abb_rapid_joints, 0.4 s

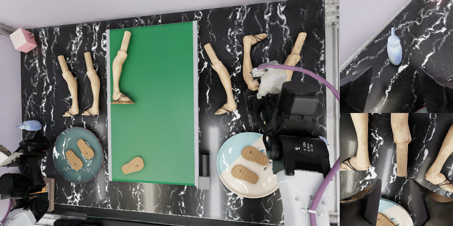R joints -6 116 89 -36 -11 -17, 466 -328 84, 49 15 -86, 25 -97 -2, 47. L joints 12 94 21 56 -22 -6, 356 451 74, 78 57 -27, 59 -81 -1, 75. Camera 453 -198 705, -1 20 -98, -1 -98 -20
T_ROB_R: MoveAbsJ [-5.7,115.6,89.3,-35.6,-10.7,-17.2], vmax, fine, tool0;
T_ROB_R: g_MoveTo 46.7;
T_ROB_L: MoveAbsJ [12.5,93.5,20.9,55.6,-22.3,-6.1], vmax, fine, tool0;
T_ROB_L: g_MoveTo 75.4;

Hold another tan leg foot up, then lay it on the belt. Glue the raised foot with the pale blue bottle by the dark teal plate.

T_ROB_R: MoveAbsJ [-6.0,116.4,90.5,-32.8,-10.7,-16.7], vmax, fine, tool0;
T_ROB_R: g_MoveTo 46.1;
T_ROB_L: g_MoveTo 75.9;
